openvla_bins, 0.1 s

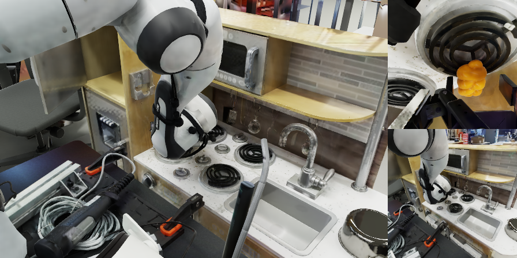R -70 28 1153, -6 43 90, -100 3 -7, 62. Camera 650, 0 -86 -51

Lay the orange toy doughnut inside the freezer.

128 128 128 128 128 128 178
